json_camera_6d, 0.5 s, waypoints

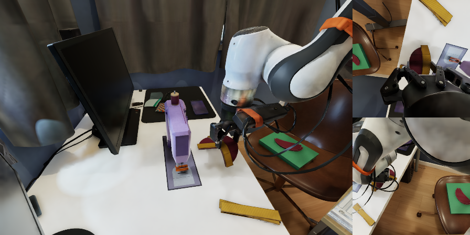R 177 90 537, 3 83 56, -93 23 -30, 69. Camera 460, -2 -83 -55
{"arm": {"position": [0.177, 0.090, 0.537], "rotation": [0.378, 0.510, -0.773, -0.925, 0.233, -0.299], "gripper": 0.069}}

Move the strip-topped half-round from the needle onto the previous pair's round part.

{"arm": {"position": [0.166, 0.054, 0.578], "rotation": [0.749, 0.353, -0.561, -0.662, 0.426, -0.617], "gripper": 0.059}}
